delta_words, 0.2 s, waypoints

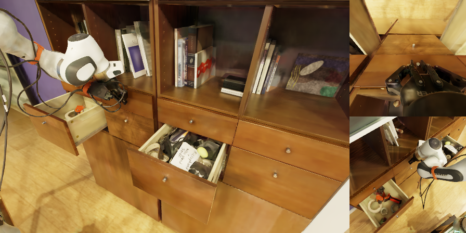R -254 395 760, 20 90 38, -88 0 47, 31. Camera 320, 1 53 85, 100 -2 0

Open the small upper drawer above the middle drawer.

R left 2 down 1 tipaway 0 close 31
